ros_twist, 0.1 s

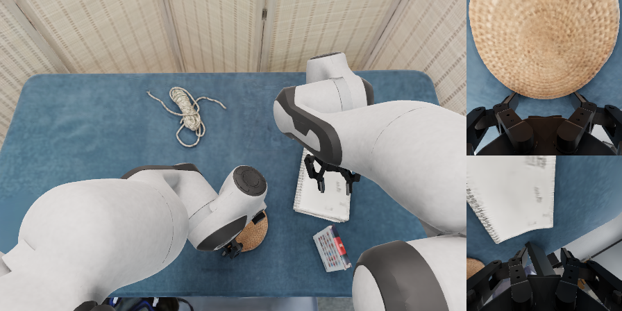R 477 -233 119, -61 -24 -75, -16 -89 42, 54. L 348 63 11, -20 23 -95, -79 -62 1, 84. Camera 226 0 867, 40 4 -92, 7 -100 -1

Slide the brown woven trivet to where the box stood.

right_twist: {linear: {x: 0.028, y: -0.021, z: -0.001}, angular: {x: -0.08, y: -0.52, z: -0.42}}
right_gripper: {position: 0.054}
left_twist: {linear: {x: 0.058, y: -0.069, z: 0.001}, angular: {x: 0.00, y: 0.00, z: 0.09}}
left_gripper: {position: 0.085}
